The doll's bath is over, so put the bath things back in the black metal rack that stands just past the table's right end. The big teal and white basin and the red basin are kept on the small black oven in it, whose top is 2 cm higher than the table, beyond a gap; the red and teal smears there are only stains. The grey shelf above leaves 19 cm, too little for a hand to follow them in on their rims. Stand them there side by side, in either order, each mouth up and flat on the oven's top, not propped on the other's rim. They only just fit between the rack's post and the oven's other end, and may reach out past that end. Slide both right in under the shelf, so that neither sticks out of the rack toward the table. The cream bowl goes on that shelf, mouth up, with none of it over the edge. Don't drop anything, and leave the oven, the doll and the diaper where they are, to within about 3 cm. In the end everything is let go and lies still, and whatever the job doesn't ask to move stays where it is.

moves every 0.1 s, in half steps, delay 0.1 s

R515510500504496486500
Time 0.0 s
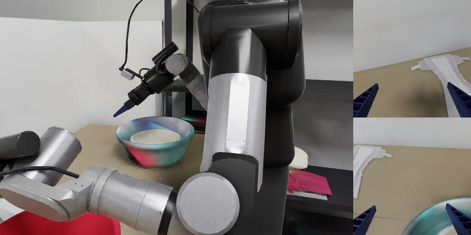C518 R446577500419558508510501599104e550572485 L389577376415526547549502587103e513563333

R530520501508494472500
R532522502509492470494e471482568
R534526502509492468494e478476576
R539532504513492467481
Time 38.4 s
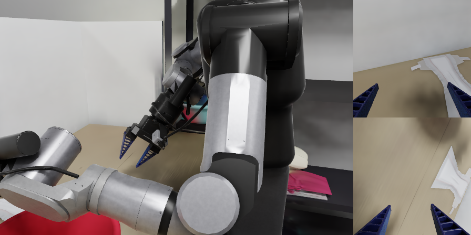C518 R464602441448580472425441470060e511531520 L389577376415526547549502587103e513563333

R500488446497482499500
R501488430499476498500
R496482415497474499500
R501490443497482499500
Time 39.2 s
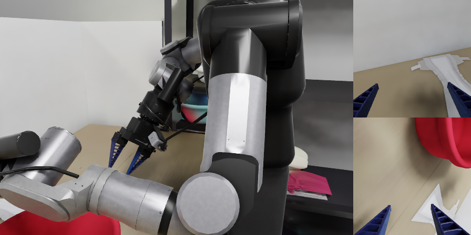C518 R462598418458581459436442449060e500529508 L389577376415526547549502587103e513563333

R502488445498484501500
R507488431499478498500
R506484420497476499500
R503488444498482501500
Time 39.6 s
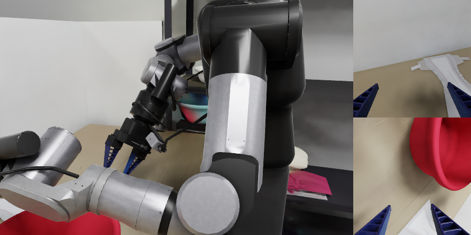C518 R461596408463581455442442442060e496527502 L389577376415526547549502587103e513563333

R505490455500486500500
R507490456499486498500
R508490453497486499500
R508492464497488499500e495504478
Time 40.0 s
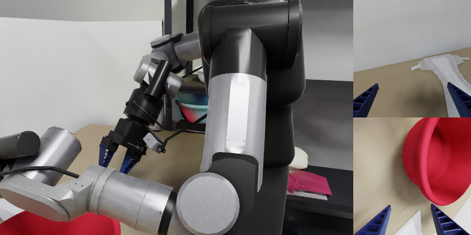C518 R460593399467582452449442436060e493525495 L389577376415526547549502587103e513563333

R509494468497490499500e496506482
R508496472497494499500
R511496476499494498500
R512496477497492499500
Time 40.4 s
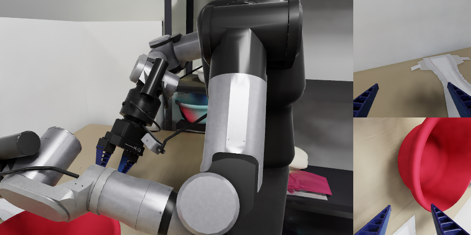C518 R460593395469582451451443434060e492524492 L389577376415526547549502587103e513563333

R510496478497492499500
R510498478499494498500
R510496478497494499500
R512496484
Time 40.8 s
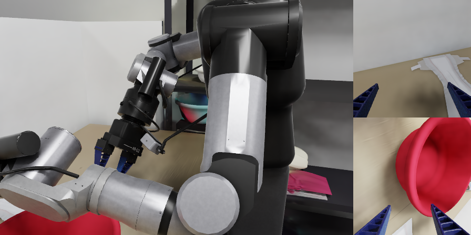C518 R460592393471582451454443433060e491524491 L389577376415526547549502587103e513563333

R511498488e496492495
R510500491
R510502493
R511502494
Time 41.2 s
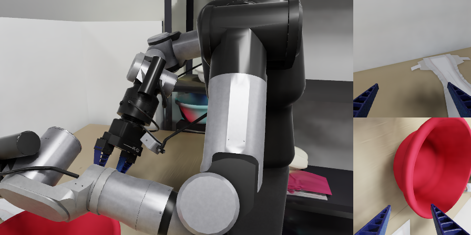C518 R460592392471581450454442433060e490523490 L389577376415526547549502587103e513563333

R510500493
R508500493
R507500496
R505500496
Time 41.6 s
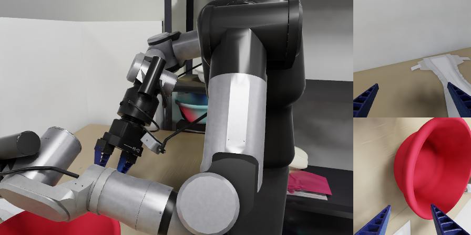C518 R460592391472581449454442433060e490523490 L389577376415526547549502587103e513563333

R503500497
hold
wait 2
R493524483
R484548469
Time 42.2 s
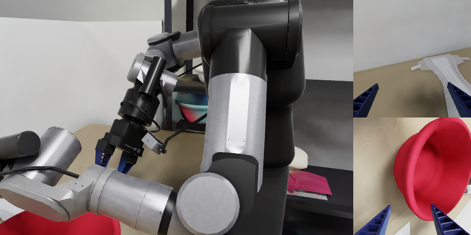C518 R461592390472581449455442433060e490523489 L389577376415526547549502587103e513563333

R486538483
R483536486
R481546474502502499500e498510459
R481554474e498510454
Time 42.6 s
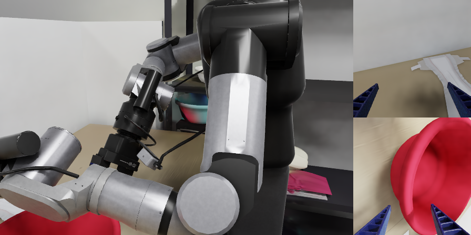C518 R458601385473581449454442432060e491527483 L389577376415526547549502587103e513563333

R478548478
R480538483
R486530488
R491516497500502500460
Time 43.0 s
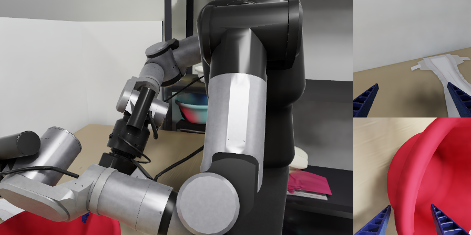C518 R455609379473582449454443432060e491530475 L389577376415526547549502587103e513563333

R496506501500500500460e496492495
R497500503501500502460e495488497
R493500504501500502473
R494498502500500500477
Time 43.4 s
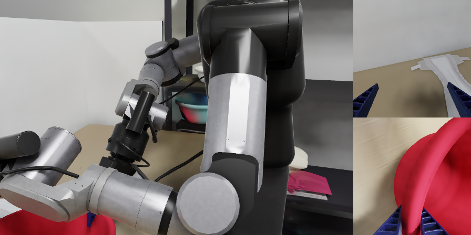C518 R455611379473582450454443432024e491529474 L389577376415526547549502587103e513563333

R496498501500502500477
R496500501500502500477
R498486501
R500472500
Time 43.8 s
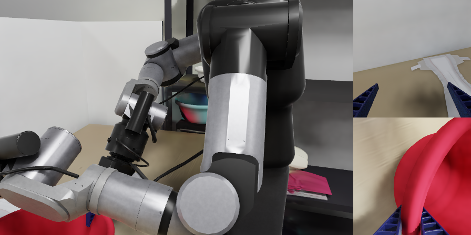C518 R455611380473582450454443432024e491528474 L389577376415526547549502587103e513563333

R497442497502500499490
R498420492
R497444490
R498480494e495480497
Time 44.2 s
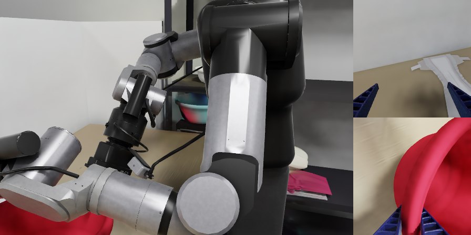C518 R455601380473583451453445431024e489523475 L389577376415526547549502587103e513563333

Re497488497
R499494496
R501494496
R501494496
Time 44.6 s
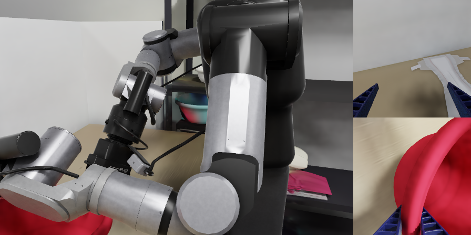C518 R455600380473583451453445431024e488521475 L389577376415526547549502587103e513563333

R499496496
R499496498
hold
hold
hold
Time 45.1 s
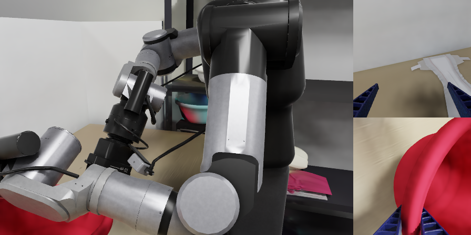C518 R455599379473583451453444431024e488520476 L389577376415526547549502587103e513563333

hold
R501500516502502499490
R504500532502506499490
R507502555500510500490
R515506567500510500490
R514510546502506499490
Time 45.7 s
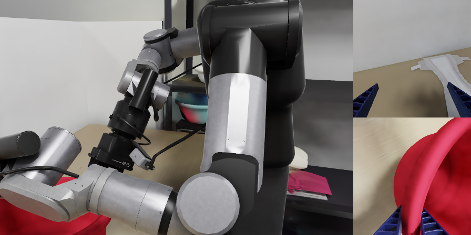C518 R455599387470583452450444434024e488520481 L389577376415526547549502587103e513563333

R514508544501506497490
R514504558501508497490
R512508578502512499490
R514506546500506500490
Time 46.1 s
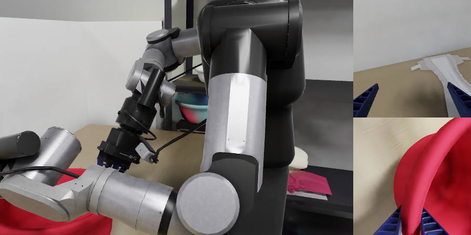C518 R457599399467583455446444437024e490520491 L389577376415526547549502587103e513563333

R516508545501506497490
R515504560502508499490
R512508578502512499490e530514562
R514506546499506498490e523516539
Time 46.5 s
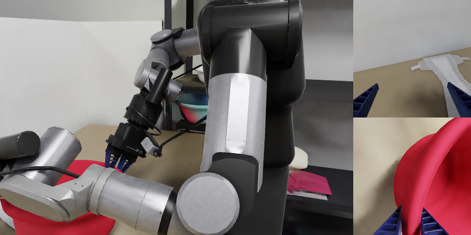C518 R459600411464583457442444441024e494521501 L389577376415526547549502587103e513563333

R516504543499506498490
R514500557500510500490
R515506573502512499490
R514506546502506499490
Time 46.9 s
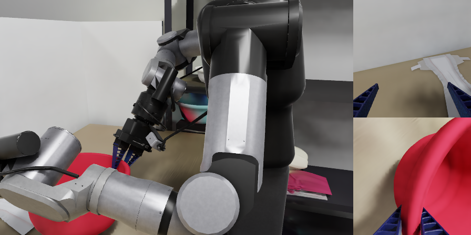C518 R461600422462583459438444445024e499522511 L389577376415526547549502587103e513563333

R516506545501506497490
R519506559500508500490
R517508574502512499490
R518508545501506497490
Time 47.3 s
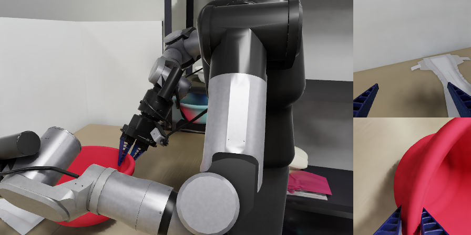C518 R463600434459583462435444449024e505521519 L389577376415526547549502587103e513563333

R518504543499506498490e536504533
R522504556499510498490e549502543
R521506573500514500490
R514502544500506500490
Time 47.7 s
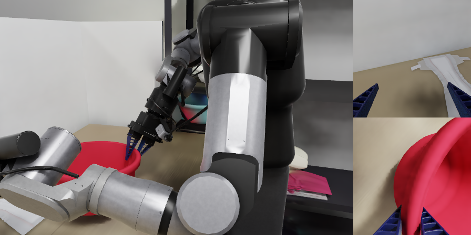C518 R466601447456583465431444454024e515520528 L389577376415526547549502587103e513563333

R518504543499506498490
R523504554499510498490
R525508574501514497490
R520506542501506497490
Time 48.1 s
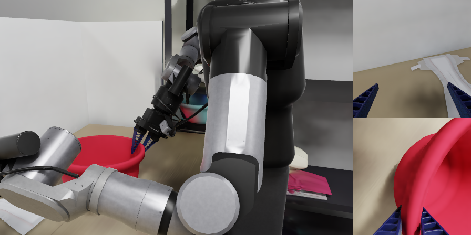C518 R469601457454583468428444458024e523517534 L389577376415526547549502587103e513563333

R521506541501506497490
R528504556500510500490
R530508574502514499490
R524508543499508498490
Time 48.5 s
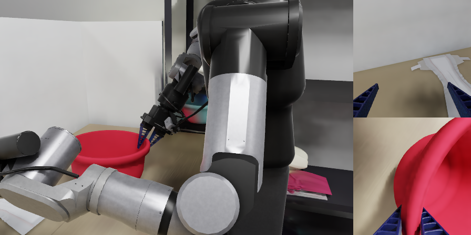C518 R472601468452583471426444463024e532513539 L389577376415526547549502587103e513563333

R525506538499508498490
R531504553499512498490
R535506571501516497490
R524506543501510497490
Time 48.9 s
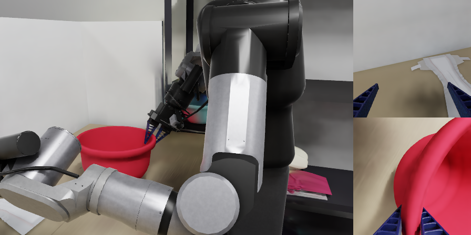C518 R477601479450583475423444469024e541508542 L389577376415526547549502587103e513563333

R527506538499508498490
R535504552499512498490
R541508571501518497490
R529506539499510498490
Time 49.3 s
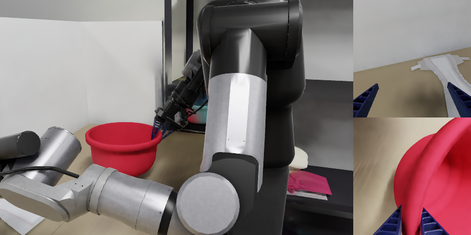C518 R482601490448583479421444476024e550502543 L389577376415526547549502587103e513563333

R532506536501510497490
R538504549499514498490
R548506565501518497490
R532506542501512497490
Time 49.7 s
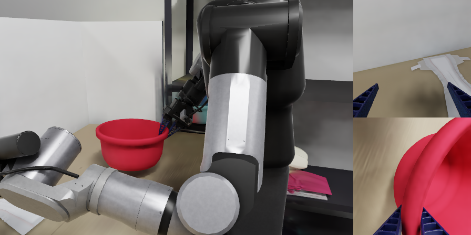C518 R489601500445582484419443485024e558496543 L389577376415526547549502587103e513563333

R538508540501514497490
R545504549499518498490
R557508562501520496490
R537506539501512497490
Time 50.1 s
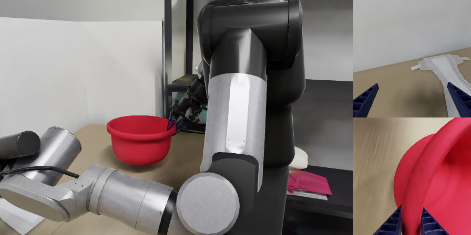C518 R495601508444582489418444493024e563491542 L389577376415526547549502587103e513563333

R542506539503516497490
R550504547502520499490
R564506555501524497490
R545506536501516497490
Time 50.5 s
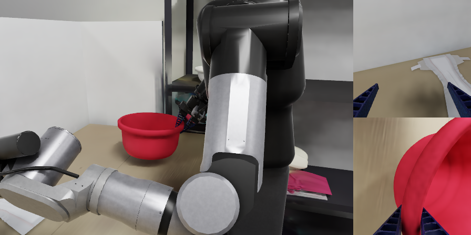C518 R505602517444582496417444505024e566486541 L389577376415526547549502587103e513563333

R545504536503516497490
R557502541502522499490
R570502549503528497490
R545504530503516497490
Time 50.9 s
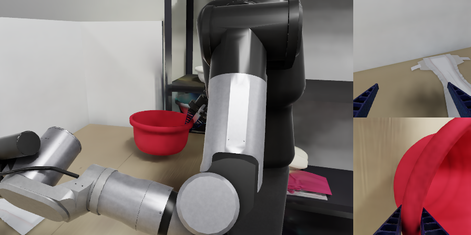C518 R513602523444583503418444515025e568484539 L389577376415526547549502587103e513563333

R544502528502518499490
R558500532502526499490
R570502537503526497490
R568500529501526497490
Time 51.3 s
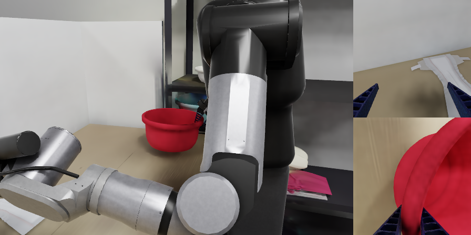C518 R523602528445583512421444527025e570482539 L389577376415526547549502587103e513563333

R574500529501530497490
R565500528501526497490
R564500522502526499490
R570498522504530499490e495516506
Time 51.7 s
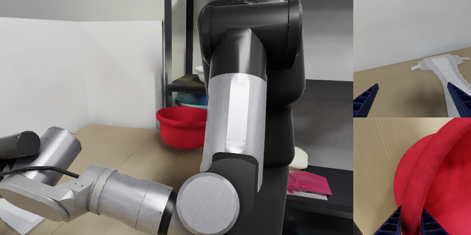C518 R536602533448583523429444543024e571483539 L389577376415526547549502587103e513563333

R563500520503524497490
R560500517501526497490
R567498519502532499490
R559500515501524497490
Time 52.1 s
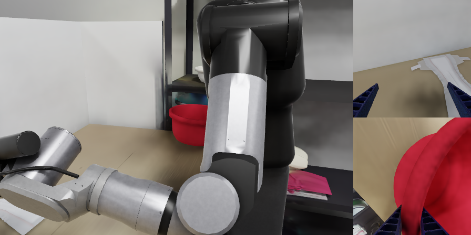C518 R549602537455583533439444557025e571485539 L389577376415526547549502587103e513563333

R559500515501524497490
R568496523504534499490
R556498518503524497490
R552498517503522497490
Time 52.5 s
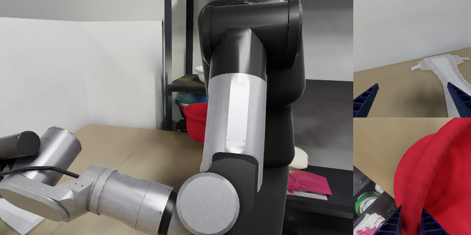C518 R558602538461583539449445566025e572488540 L389577376415526547549502587103e513563333

R562498523504532499490
R579500530503538497490
R573498532503538497490
R568498537503538497490
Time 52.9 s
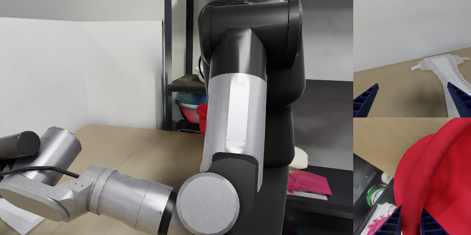C518 R569602542471583547466445577025e572489540 L389577376415526547549502587103e513563333

R565498540503538497490
R559498548505536496490
R553496555505536496490
R548498565503536497490
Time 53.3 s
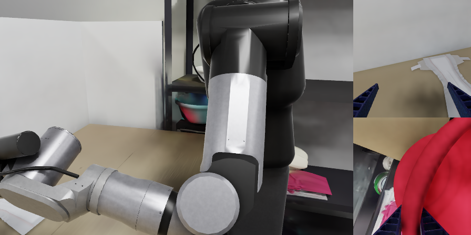C518 R581603549486584552488446583025e572487540 L389577376415526547549502587103e513563333

R546498572504536499490
R537498577506534498490
R531498572505528496490e483486499
R522496562506520498490e482492502
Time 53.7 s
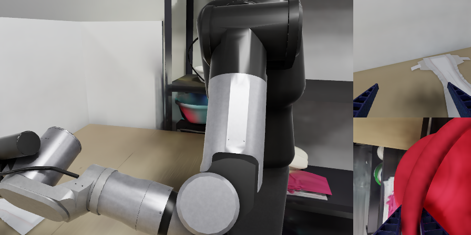C518 R588605560500585553510447584025e570483539 L389577376415526547549502587103e513563333

R523496552506516498490
R528494548507514496490
R500500500500500500490
R500500500500500500490
